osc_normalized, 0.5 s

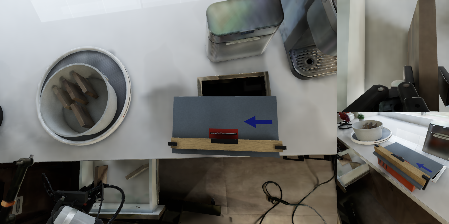R 266 303 -87, 56 2 -83, 7 -100 2, 28. Camera 456 -173 881, 17 17 -97, 9 -98 -16

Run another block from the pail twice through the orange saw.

[0.044, -0.074, 0.373, 0.025, 0.011, -0.082, 0.37]
